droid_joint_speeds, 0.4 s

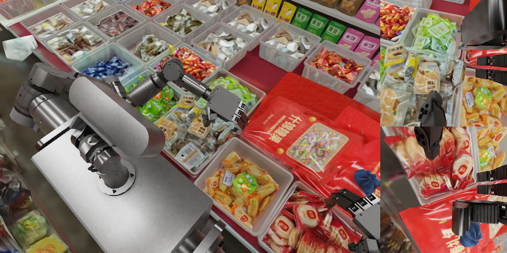R joints -88 34 -83 91 130 -72 89, 400 -477 250, -2 0 -100, -80 -60 2, 102, tips -59 -38 150, -92 -153 147, -69 -175 144, -6 -90 65. L joints -126 -86 -66 91 -57 -69 -127, 441 57 248, -7 33 -94, 71 -64 -28, 100, tips -59 60 142, -83 173 130, -61 199 127, -11 105 33. Camera -22 -199 1009, 40 37 -84, 67 -74 0

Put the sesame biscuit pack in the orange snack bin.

[0.00, 0.00, 0.00, 0.00, 0.00, 0.00, 0.00, 0.16, 0.000, 0.000, 0.000, 0.000, 0.000, 0.000, 0.000, 0.000, 0.000, 0.000, 0.000, 0.000, 0.34, 0.56, -0.49, 0.20, -0.80, -0.04, 0.58, 0.24, 0.001, 0.005, -0.002, 0.004, -0.007, 0.000, 0.004, -0.007, 0.002, 0.000, 0.000, 0.000]
